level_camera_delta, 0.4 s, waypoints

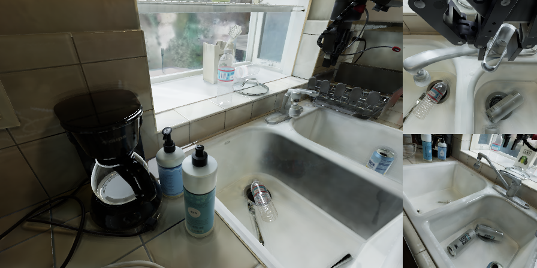R 406 137 642, -1 100 -1, 80 1 60, 32. Camera 399, 0 54 84, 100 -1 0

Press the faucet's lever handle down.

R500480485501500499556
